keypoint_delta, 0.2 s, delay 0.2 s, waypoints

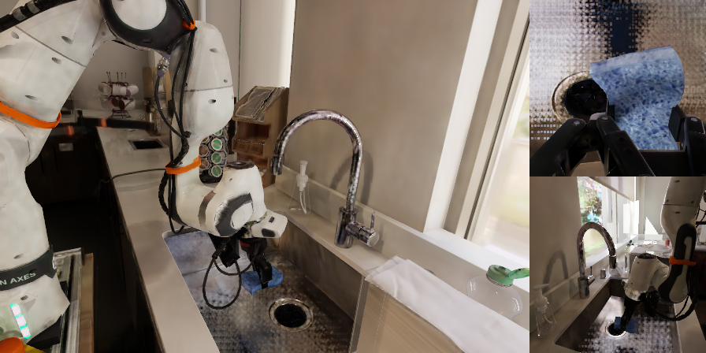R 18 529 713, 19 97 14, -39 -5 92, 49. Camera 454, 2 31 95, 100 -5 0

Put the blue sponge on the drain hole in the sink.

R568566481486497542516501466
